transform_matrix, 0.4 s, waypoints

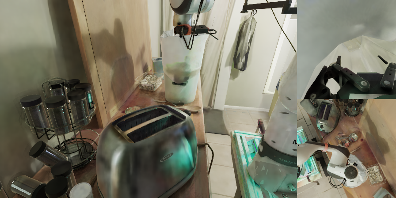R 372 -350 190, 0 0 -100, 86 51 0, 88. Camera 266 517 406, 28 -86 -43, -96 -29 -3
matrix: -0.513 0.858 0.003 0.372 0.858 0.513 -0.003 -0.350 -0.004 0.001 -1.000 0.190; gripper: 0.088

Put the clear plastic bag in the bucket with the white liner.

matrix: -0.513 0.858 0.001 0.371 0.858 0.513 -0.002 -0.349 -0.002 0.000 -1.000 0.323
